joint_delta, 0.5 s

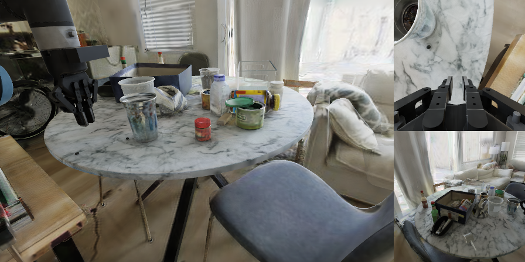R joints -237 -109 146 -127 -90 7, 264 -156 98, 0 0 -100, -89 -45 0, 16. Camera 100 -651 264, 68 58 -45, 62 -78 -6

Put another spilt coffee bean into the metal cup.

R457455625420500457500
